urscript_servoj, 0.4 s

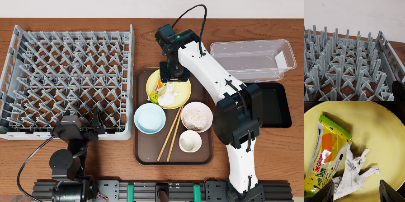R joints 29 130 115 -73 0 25, 399 -41 83, 2 2 -100, 5 -100 -2, 46. L joints 2 2 0 -6 1 -6, 245 259 165, 99 3 -12, 5 -99 11, 92. Camera 63 33 793, 33 0 -94, 1 -100 0
servoj([0.5103, 2.2755, 2.0110, -1.2758, -0.0007, 0.4407]) # right
rq_move(126) # right
servoj([0.0341, 0.0304, 0.0078, -0.1065, 0.0212, -0.1108]) # left
rq_move(0) # left

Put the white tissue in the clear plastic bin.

servoj([0.5282, 2.3157, 1.8457, -1.1087, 0.0021, 0.4700]) # right
rq_move(127) # right
